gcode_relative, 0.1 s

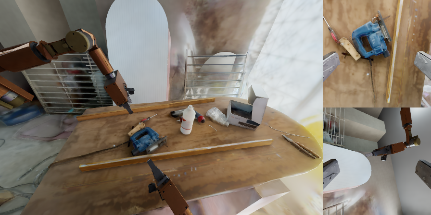R 465 38 212, 64 61 47, -51 -12 85, 83. L 679 147 324, 8 -31 -95, -96 -26 0, 83. Base. Camera 247 -1 614, 82 0 -57, 0 -100 1

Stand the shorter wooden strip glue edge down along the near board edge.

T1 G91 G1 X0.0 Y0.0 Z0.0 A0.0 B0.0 C0.0 S84.0
T2 G91 G1 X0.0 Y0.0 Z0.0 A0.0 B0.0 C0.0 S83.9
M100 (base) 0.0 0.2 0.1
